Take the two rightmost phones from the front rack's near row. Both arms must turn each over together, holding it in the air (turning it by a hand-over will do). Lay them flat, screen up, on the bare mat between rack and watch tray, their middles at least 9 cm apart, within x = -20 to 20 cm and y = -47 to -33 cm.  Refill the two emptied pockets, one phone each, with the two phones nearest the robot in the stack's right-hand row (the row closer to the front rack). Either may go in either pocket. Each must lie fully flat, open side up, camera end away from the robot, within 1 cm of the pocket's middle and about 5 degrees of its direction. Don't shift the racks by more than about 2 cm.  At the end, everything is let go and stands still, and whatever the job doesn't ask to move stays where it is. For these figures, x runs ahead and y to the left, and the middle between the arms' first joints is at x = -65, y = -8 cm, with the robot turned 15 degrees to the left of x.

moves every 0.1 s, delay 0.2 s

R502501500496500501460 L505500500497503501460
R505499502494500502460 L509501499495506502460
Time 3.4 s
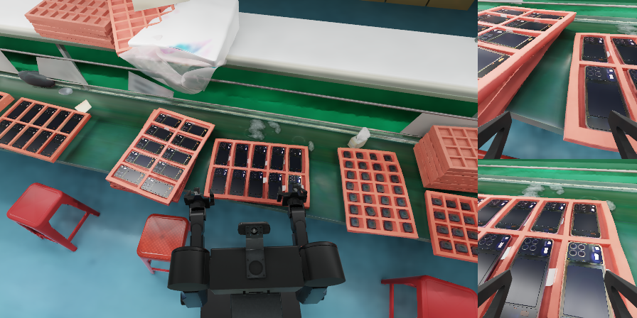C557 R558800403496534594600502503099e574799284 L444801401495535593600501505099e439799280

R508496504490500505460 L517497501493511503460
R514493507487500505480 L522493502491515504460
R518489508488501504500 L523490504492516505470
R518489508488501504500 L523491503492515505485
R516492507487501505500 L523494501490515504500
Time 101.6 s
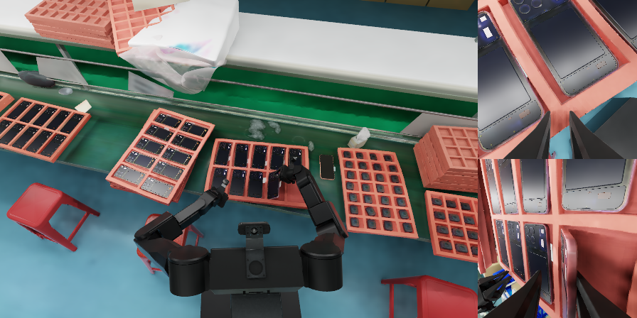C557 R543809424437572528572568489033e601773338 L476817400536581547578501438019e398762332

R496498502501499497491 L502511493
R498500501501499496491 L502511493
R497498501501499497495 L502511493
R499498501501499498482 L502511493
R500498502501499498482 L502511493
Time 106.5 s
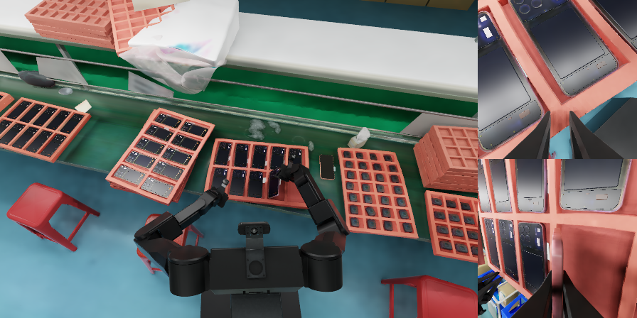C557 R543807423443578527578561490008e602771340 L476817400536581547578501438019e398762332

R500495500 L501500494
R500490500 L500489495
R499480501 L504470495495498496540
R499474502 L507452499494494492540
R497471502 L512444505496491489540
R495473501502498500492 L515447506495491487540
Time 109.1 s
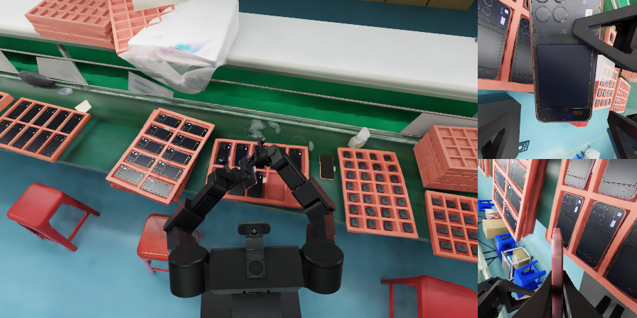C557 R504775422427568507568572514008e587758361 L501771399564571531571431513098e422770345

R503498502 L505506502
R502498502 L505505502500499500500
R502498502 L505505502
R502499501 L504504501
R502500501 L501503501
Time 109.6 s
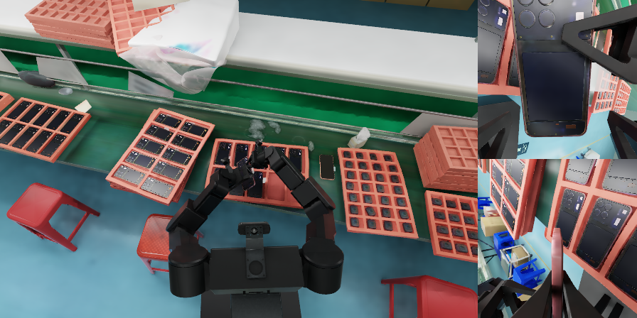C557 R502776421428569505569571514008e587757362 L503773400564571531571430513098e424772345

hold
hold
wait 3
L503503501
L505506501
L505506500
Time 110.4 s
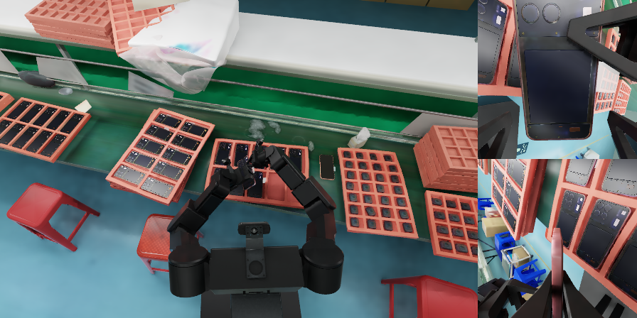C557 R502775421427568506568572514008e587756362 L504775401564571531571430514098e425773344

L505506500
L505505502
L506507501500501501500
L504505500
L503505500
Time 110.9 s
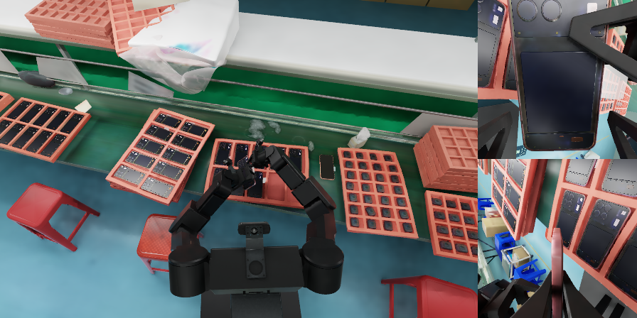C557 R502775421427568506568572514008e587756362 L506777401563571531571431513098e427774344

L504505501
L504505500
L502503500
hold
hold
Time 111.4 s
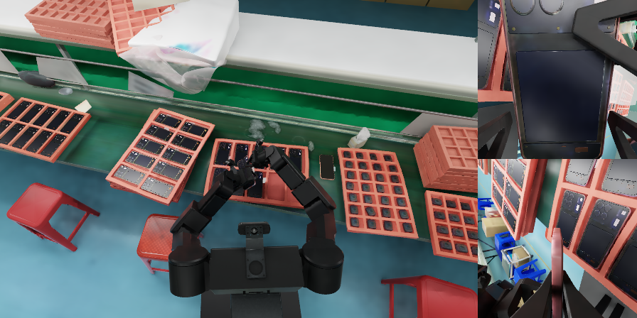C557 R502775421427568506568572514008e587756362 L508779402563571531571431513098e428775344

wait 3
L501499500501500500460
L501499500500500501460
L500499499500500500460
L500499500500500500460
L500499500500500500460
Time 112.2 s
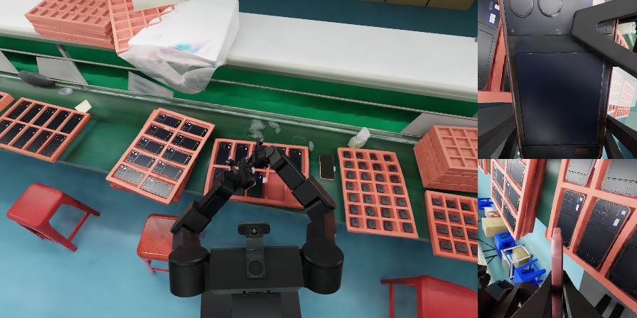C557 R502776421427569506569571514008e587756362 L508779402563571531571431513076e428775344

L500499500500500500460
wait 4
R500500499500500500517
R500500500500500500517
R500501500500500500515
L499497502
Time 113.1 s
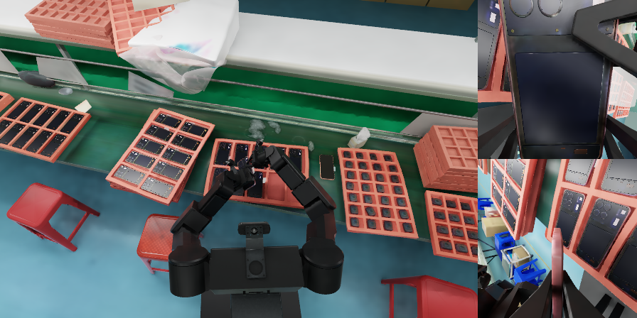C557 R502776421427569506569571514015e587756362 L508780401563572531572431514076e428775344

L499498502
L499498501
L499498501
R505497500500500501512 L499499501
R511491501500501501512
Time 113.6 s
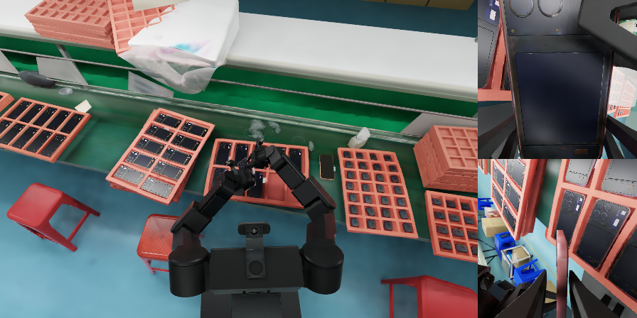C557 R502775421427569506569571514023e588756362 L508780401563572530572432513076e428775344

R519484503501501499520 L500499501501500496490
R522477504502501498515 L500499501502500493490
R519479505502501501523 L500502498501500487490
R516487503501500505517e517492496 L504503495500501482490
R516497501499500511524e517503489 L502503497500499481490
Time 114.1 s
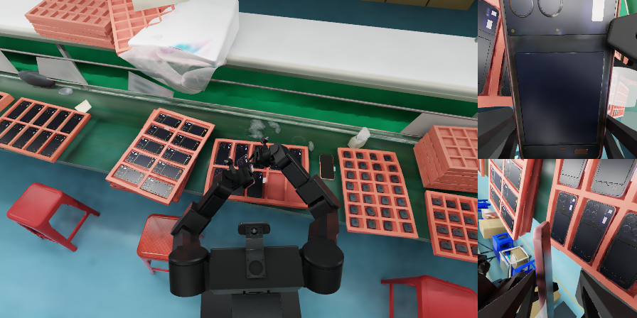C557 R510770423429570508570570514053e592754361 L508778403569564533565425509076e429778339

R521503502498502513517 L501502500501499481490
R513507498496503515523 L501502500501499481490
R507510495495503515515 L500504500500498482490
R501510493496501516513 L501504499500499482490
R499512493497502516507 L501504500500500481490
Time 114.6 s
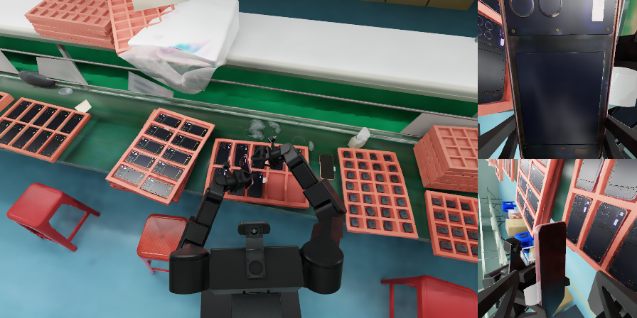C557 R514768422416553506554583513085e597757356 L508776402585538536540408504076e433788326

R496515495495502516507 L500505500500500481490
R492514495495501515500 L500506500499499482490
R488511499496501514500 L501506500499499482490
R488509499496502514500 L502504500500500482490
R488512499495502515500 L501505500499500486490
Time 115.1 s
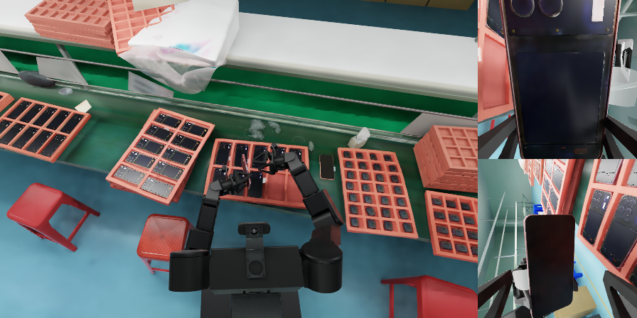C557 R513772419404529505529595508097e595768348 L508775403593503536505400497076e440795315

R488514498496501516500 L501507500498500491490
R486513499496501510500 L501505498499500495490
R483510500496501504500 L502503498
R482502500 L503502498
R482502500 L503502498
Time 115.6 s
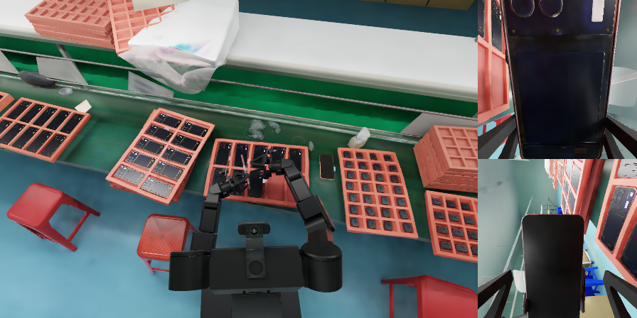C557 R508776419401512506512599503097e589774345 L508775403593490536491400496076e444796311

R485503500 L503501498
R490504499 L502501498
R490503498 Le494499501
R488503498 Le493499502
R486503498 L500503498
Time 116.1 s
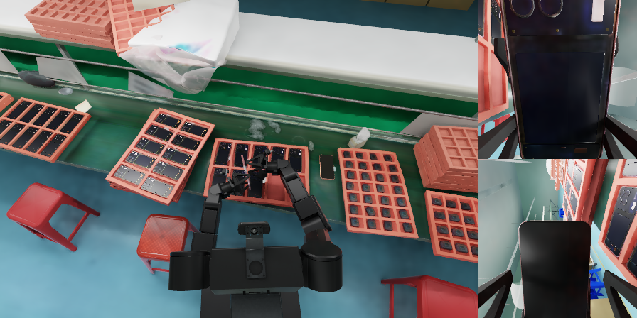C557 R504777419401510507510599502097e586776345 L508775403592488537488401497076e444797311

R485503498 L497502500
R488503499 L496502501
R491502499 L498501501
R493501499
R494501499
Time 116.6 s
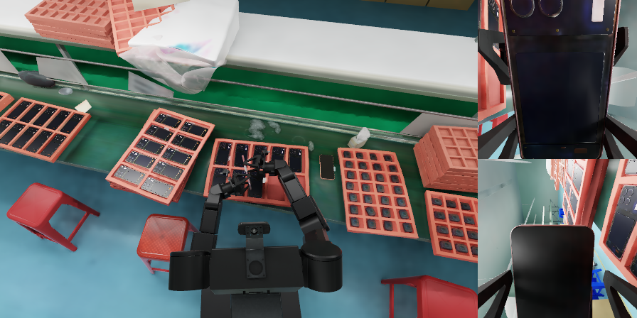C557 R501777419401510507510599502097e584776346 L509775402593489536489401497076e444796311

R494501499
R495500499
R497500500
R499500500500500500460
R499500500500500499460
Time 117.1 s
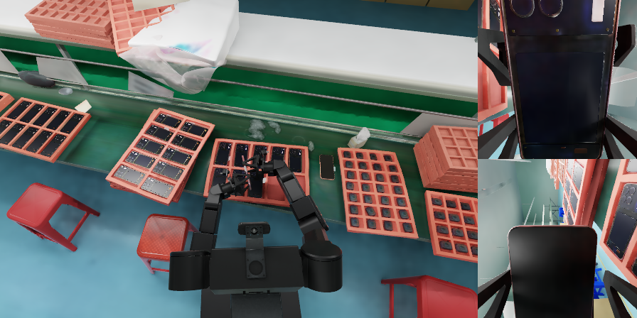C557 R499778419401510506510599502097e583776346 L509776402593489536489401497076e443796311

R499500499500500500460
R500500499500499500460
R500500499500499500460
R500501499500500500460
hold
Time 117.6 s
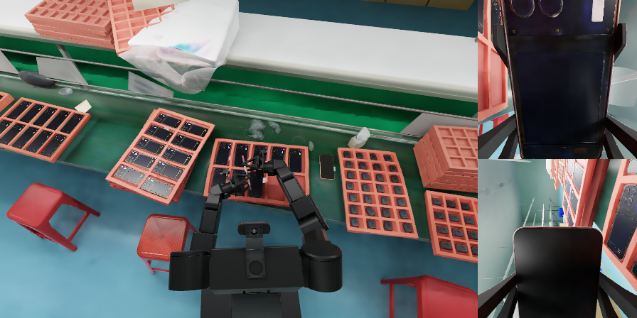C557 R499777419401510507510599502076e583776346 L509776402593489536489401498076e443796311

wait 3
L500499500500500500522
L499499500500500500522
L500499500500500500520
R502498502
R502498502
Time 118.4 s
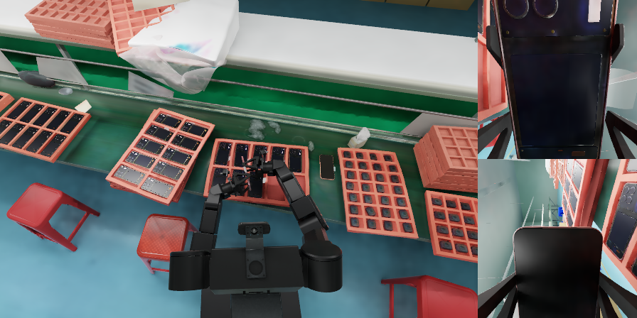C557 R499778419401511506511599502076e583776346 L509776402593489536489401498095e443796311

R502499502
hold
L489502496
L478503492
R510499500 L465504491503500503500
R519498499500500499490 L460509489504501506500
R521497500 L468508492504501505500
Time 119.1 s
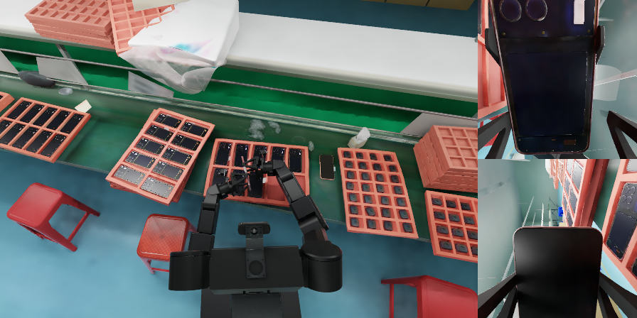C557 R499778418401511506511599502076e584776346 L504775401593489535490401496096e440796310

R532499500501503495490 L480504497506502506500
R536501497501503491490 L490504500507503508500
R539501496502502490490 L490504504507503510500
R539502497502502488490 L490503507508504511500
R537504495502502486490 L490503509510504511500
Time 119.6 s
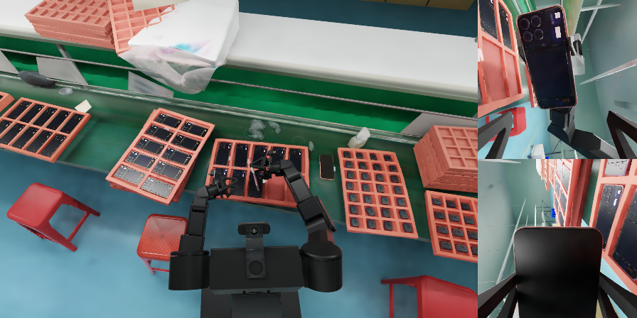C557 R513780418403521508521598501076e593773344 L493776397595496530501401484096e429794308

R532503494502501488490 L491506508507503510500
R532504494501501488490 L490507507506503510500
R532507493501501486490 L489506507509504511500
R530505493501501487490 L489505509508503510500
R532505494501502487490 L489506509507503510500
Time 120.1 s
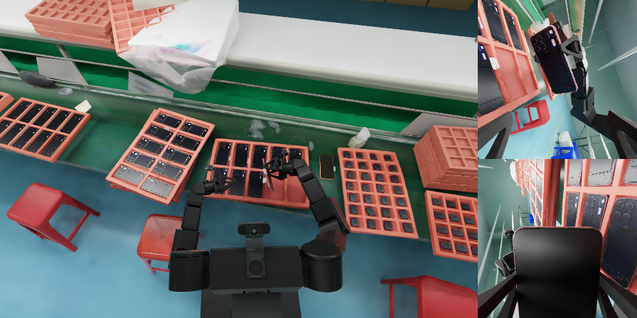C557 R530784418410542513542591500076e605768340 L488776399597508523516408465096e422789314

R532506494501501486490 L490506507508504511500e480484514
R530505494501501487490 L490506508507503510500e478483514
R533504495501502487490 L487505508507503511500
R534503495501501486490 L488506508508503511500
R531502496501501487490 L490505507507503510500
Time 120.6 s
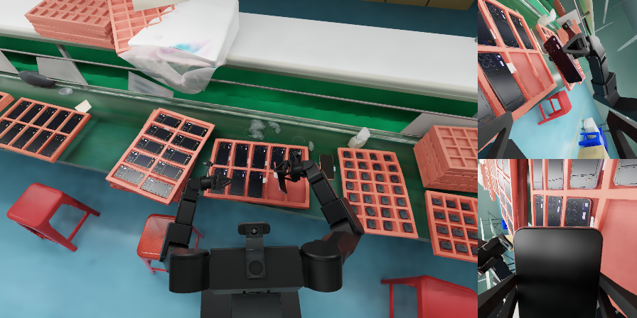C557 R545788416421559516559581497076e614762337 L484776401596519519526416452096e415784319

R532502497502501487490 L489505508507503510500
R533502496502501486490 L488505508509503511500e482481513
R532502496501501487490 L488505509507503510500e481480512
R534502497501502487490 L485506508507503511500
R534503497501502486490 L487505509509503511500
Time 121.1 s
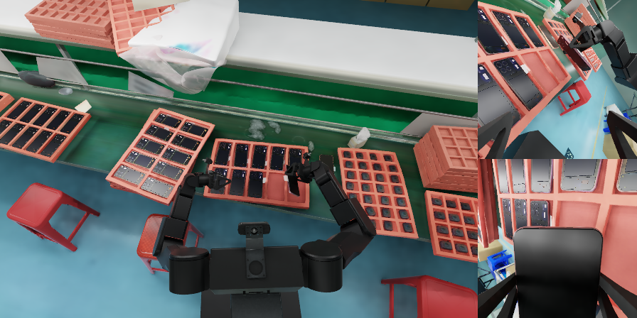C557 R563792414438576520577564495076e622755333 L480776403593533516535432436096e409778323

R531503496500501487490 L490505507507503510500
R533502497500501487490 L487504509507502510500
R535502498501502486490 L486504509509503511500e485481509
R534502497501502487490 L487504508508502510500e485481509
R534503496501502487490 L485505508508502512500
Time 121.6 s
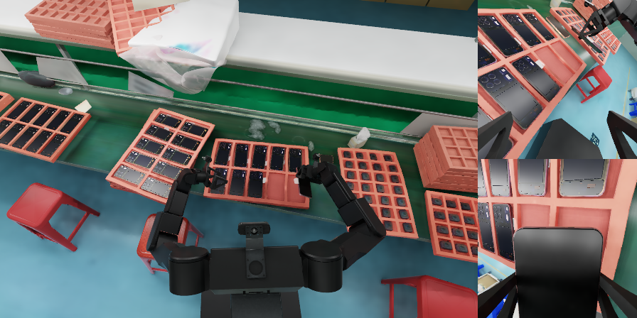C557 R577796413456587522588547493076e628750331 L476776405589543517540447425096e404772327

R535504496501502486490 L487504507508503510500
R532503497500502488490 L489504508507503509500
R534502497500502487490 L486503509508502510500
R538503498501503486490 L485503509509502511500
R536503496500503487490 L487502508508502509500
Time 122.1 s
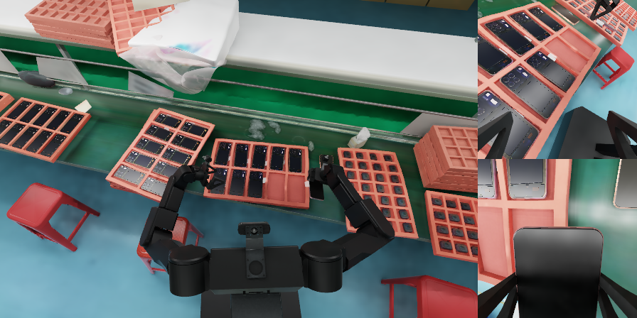C557 R593799411476594523596526490076e632744328 L471777406582555519542467415096e400766330

R537509496500503487490 L487502508508502509500e492487506
R536514497500503487490 L486503509509503511500e493487506
R533516496499503489490 L485502508508503511500
R525524495499503493490 L486500510509502510500
R517533496499502495490 L485502509511503512500
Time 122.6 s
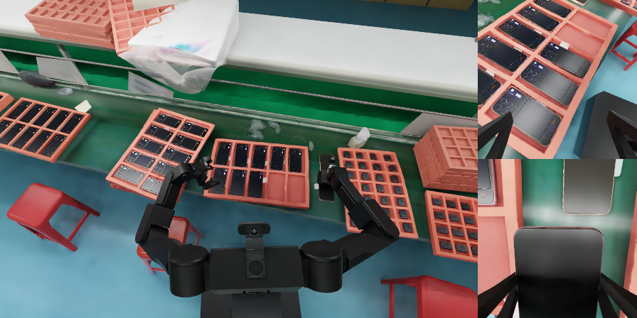C557 R607803411498597526599506487076e633742327 L466777408573564524539489409096e397761331

R510530494498501497490 L487500507507502508500
R502534495497500499490 L487498508508502509500
R499535499 L484498509512504512500
R499530498 L480497509513506513500
R502520495 L477495509512506514500
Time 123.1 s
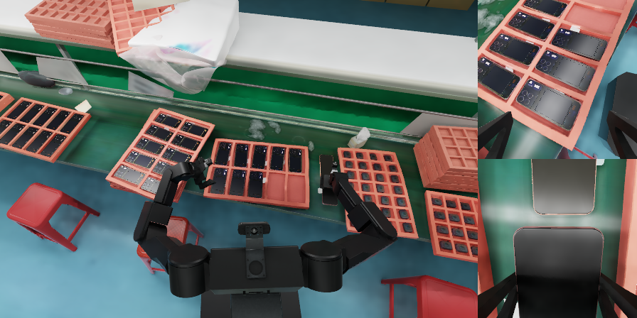C557 R614815411504596527599500486076e632744327 L461779411562572530533510406096e395759333

R503511497 L473495508510506515500
R502509499 L469497506509507516500
R499507499 L464499504506507516500
R498505499 L461500502503508516500
R499503499500500499514 L457503502500507516500
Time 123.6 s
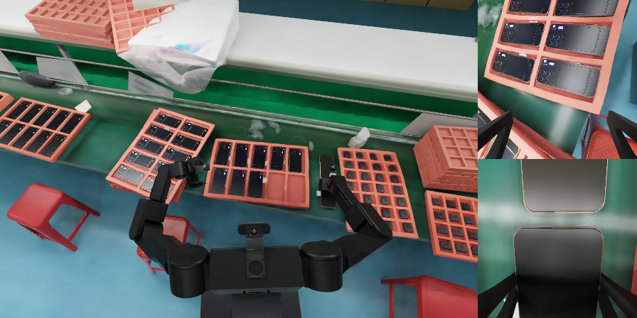C557 R614822411504597526599500485076e630748328 L450779412546581535512533407096e392753333

R499503499500500499514 L456505501497506515500e485469504
R498503499499500500513 L468505501497503511500e486471503
R498498499 L464504499496503513500
R498492499 L463507496495505513500
R499491499 L470506498495503509500
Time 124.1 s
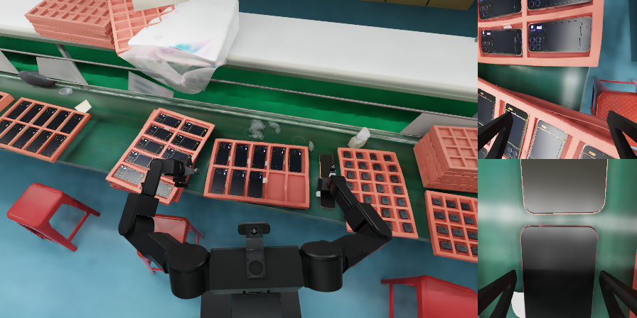C557 R614822411504597526599500484088e630747328 L431780410528592528487532406096e386741335

R499479500 L468503498495502510500e489464504
R502467500 L460504496494504514500
R504465503 L462502496495504513500
R504463504 L468503495494504511500e496465505
R500463502 L465506494493506513500e499459509
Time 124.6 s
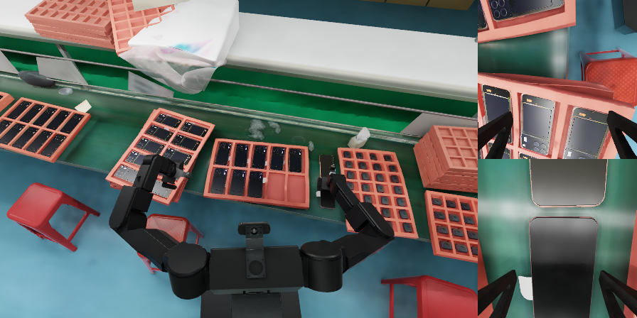C557 R613816409504597523599499485088e631746328 L418783408515597518476521405096e383729337

R501464503e507490494 L467502495495505512500
R503476504503499500500e504495495 L469509495496503511479
R503489503 L475519495496504510479
R503496499 L477520494495504509488e506483509
R503496499 L483510498497502506500e505484508
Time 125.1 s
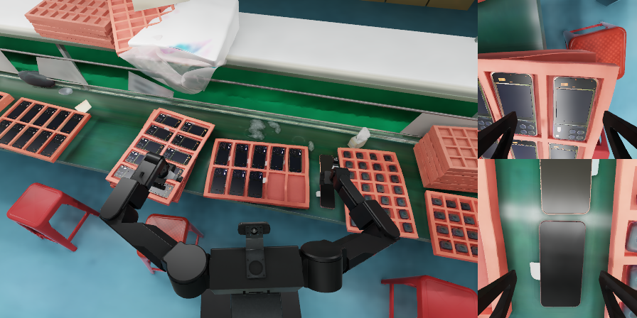C557 R613804411504597525599500486088e634741327 L404787405499600508465507407081e383716339

R504496499 L487507501499499504500
R504496499 L493511503
R504497499 L495515500
R502498499 L495518497
L495517496497499501500e505499506
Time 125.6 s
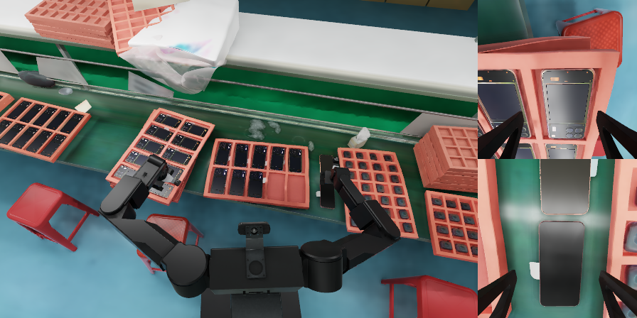C557 R613804411504597525599499485088e634741327 L399792405493600506461503408074e384712342

L496515497e506497507
L494509500499499503500
L498504507
L502505506
L502504504
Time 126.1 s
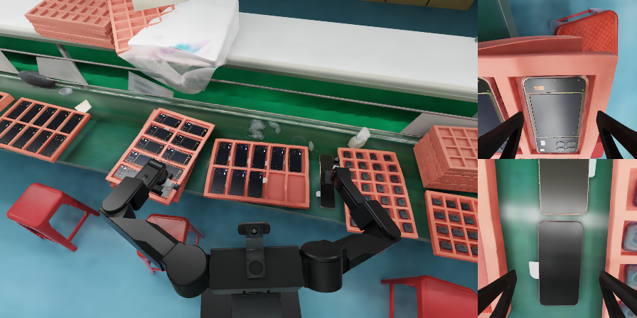C557 R613803410504597525599499486088e634741326 L397799402491600503462499408074e385712342

L502503503
L502503503
L502503502
L502503503
L502503501e504498505
L501502500
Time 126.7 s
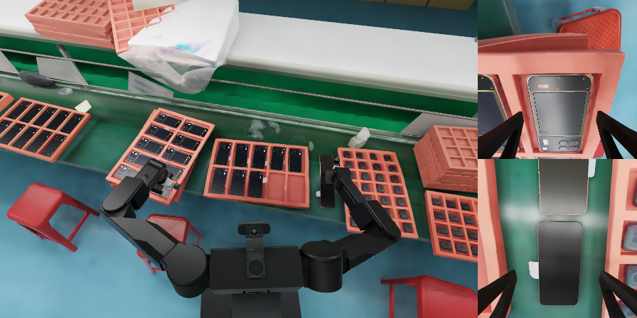C557 R614803410504597525599499486088e634741326 L397799403491600504462500408074e385713343

L498500500
L499495505
L500496505
L500497503
hold
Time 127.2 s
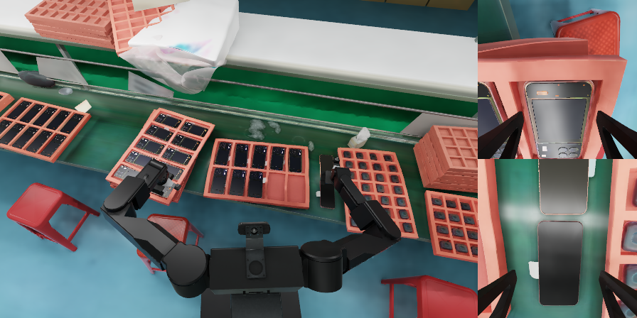C557 R613803410504597525599499486088e634741326 L397800403492600503462500407074e386713344

hold
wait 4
L501504499498500501500
L501508498496500501500
L502511499496501501500
L500511499496501503500
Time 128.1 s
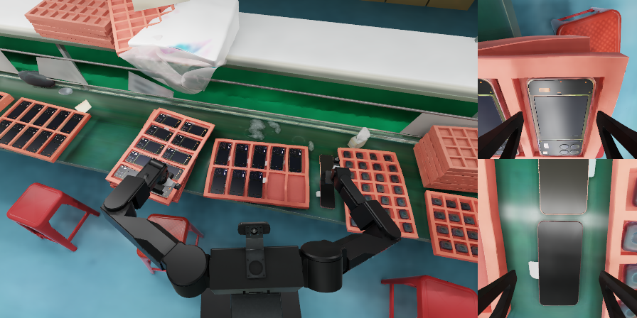C557 R613803410504597525599499486088e634741326 L398800403491600502462499408074e386712344

L498507498497500502500
L499508499
L498510498
L498509497e504499504
L499510495e504499504
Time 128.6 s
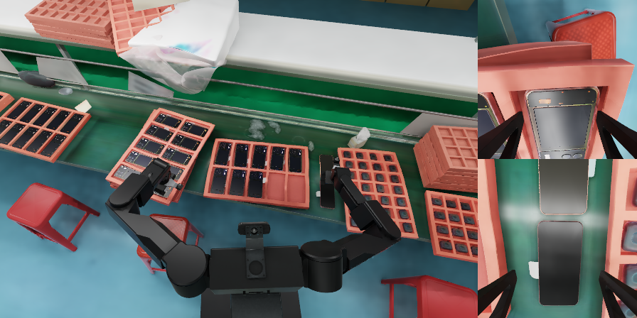C557 R613803410504597525599499486088e634741326 L398803403490599499461495408074e389713348

L499508494
L499503499
L500503498
L500503498
L500503498
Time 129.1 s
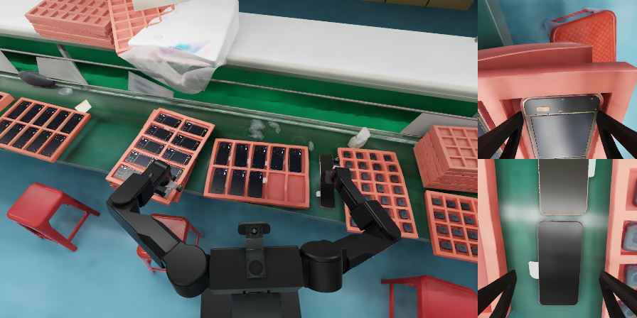C557 R613803410504597525599499486088e634741326 L398806402489599498461494408074e390713349

L501503498499499500507
L500504498499499500507
L502504498499499499512
L501504497499500500508
L501505497501500499505
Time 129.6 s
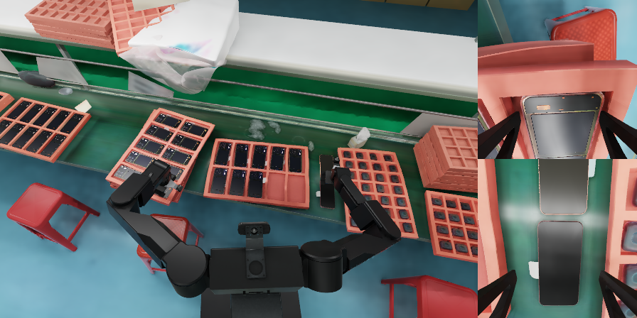C557 R613803410504597525599499486088e634741326 L398806403488599499461494408082e390713349

L501506497
L500507496502500498496e496501496
L500509497503500498500
L499508496503501499495
L502505494
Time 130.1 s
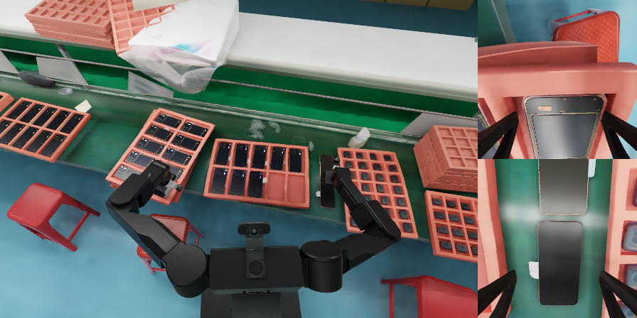C557 R613803410504597525599499486088e634741326 L397807403490599502463498407083e389713348

L505505494
L504504495
L504504495
L504504495
L504504494
L504504495
L504503495
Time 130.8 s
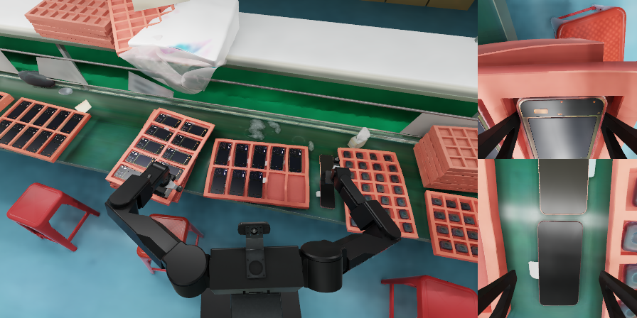C557 R613803410504597525599499486088e634741326 L397807404489599504462499408080e389713347

L503503495
L503503495
L503503495
L503503495
L502503495
L502503496
L502503495
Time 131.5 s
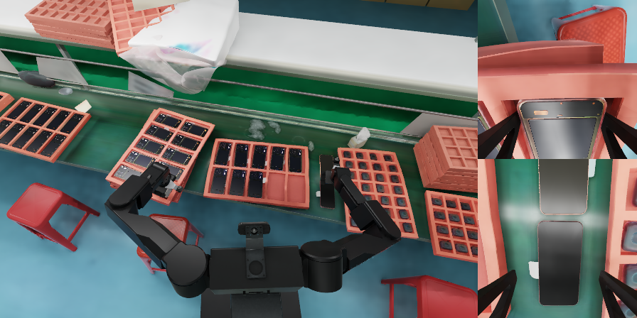C557 R613803410504597525599499486088e634741326 L398807404490599504461500408080e389713347

L502503496499500499460
L502503496499500499460
L501503496499500499460
L501503496499500499460
L501503496499500499460
L500498498
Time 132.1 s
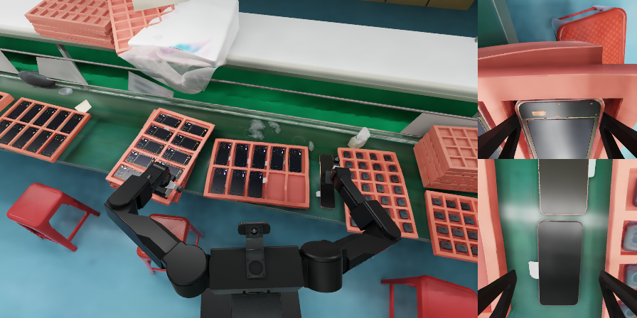C557 R613803410504597525599499486088e634741326 L398807403490599504461500408076e389713347

L499493501
L499485501
L498478503
L498465504
L497456506
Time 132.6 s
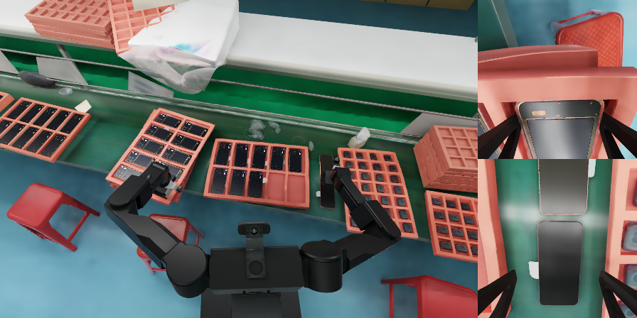C557 R613803410504597525599499486088e634741326 L399806402492600501461498408076e388712347

L495466508504500501490
L494481508504499501490
L495492504
L494492504
L494493503
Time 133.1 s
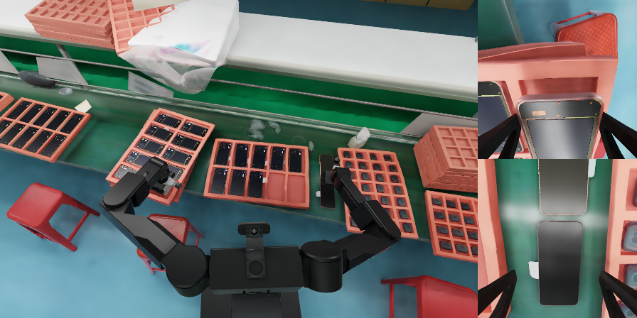C557 R613803410504597525599499486088e634741326 L400797402492600502460499408076e387708345

L494492503
L495493504
L498493504
L499495503
L499498502
hold
